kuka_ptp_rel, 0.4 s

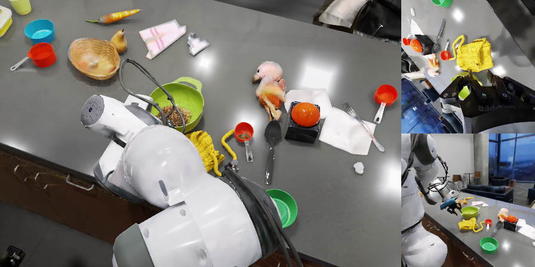R joints 11 -4 33 -138 -39 136 27, 427 289 143, 41 -26 -87, -60 65 -48, 47. Camera -113 -4 1091, 53 19 -83, 33 -94 0

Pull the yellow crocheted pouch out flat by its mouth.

PTP_REL {A1 0.29, A2 2.63, A3 0.12, A4 1.48, A5 -1.47, A6 -1.05, A7 2.05}
GRIP(46.7)
